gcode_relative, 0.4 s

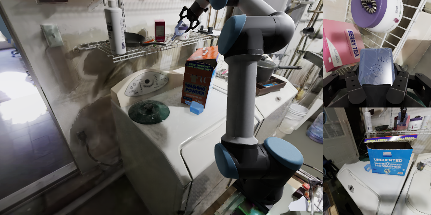R 773 -253 413, 58 22 -78, -69 -39 -62, 57. Camera -19 537 558, 64 -51 -57, -61 -79 2

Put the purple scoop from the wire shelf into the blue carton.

G91 G1 X-55.5 Y-35.1 Z14.1 A6.4 B1.4 C-9.3 S16.6
